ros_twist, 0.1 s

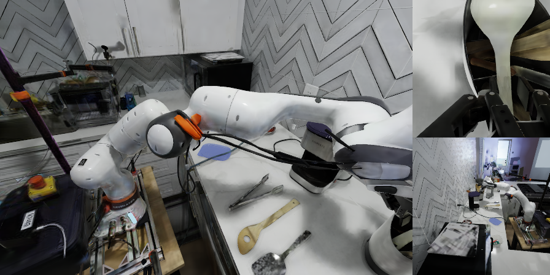R 642 -598 162, 39 -21 -89, -24 -96 13, 29. Camera 115 -564 573, 36 74 -57, 89 -45 -2

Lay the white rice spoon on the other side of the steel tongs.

twist: {linear: {x: -0.001, y: -0.003, z: -0.029}, angular: {x: 0.00, y: 0.00, z: 0.00}}
gripper: {position: 0.028}
